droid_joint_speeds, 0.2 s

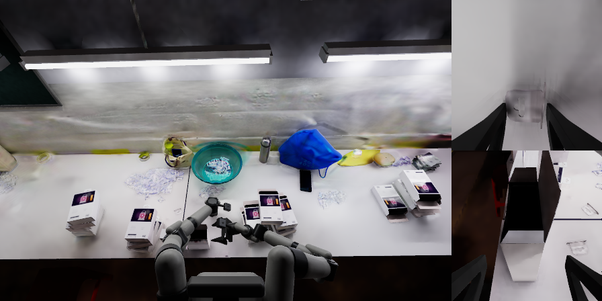R joints -18 49 -57 -119 17 7 -34, 316 74 175, 0 90 -43, 100 0 -1, 73. L joints -32 10 -51 -61 -45 34 -68, 499 103 13, -1 10 -99, -100 4 2, 36. Camera -90 -18 1289, 65 2 -76, 0 -100 -3

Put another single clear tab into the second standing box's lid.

[0.00, 0.00, 0.00, 0.00, 0.00, 0.00, 0.00, 0.17, -0.10, 0.18, -0.16, -0.26, 0.09, -0.04, -0.06, 0.42]
